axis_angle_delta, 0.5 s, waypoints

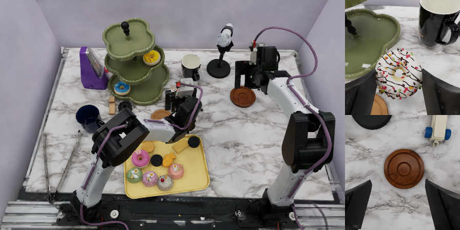R 477 -275 133, 71 4 -70, 6 -100 0, 86. L 445 1 92, 97 17 -14, 17 -98 -5, 65. Camera -165 16 955, 51 0 -86, 1 -100 0

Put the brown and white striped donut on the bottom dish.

right position: 0.0 0.0 0.0; rotation: 0.36 -0.24 -0.90 0.1
left position: 5.8 2.4 -0.5; rotation: -0.03 -0.33 0.94 21.4; gripper: 2.5
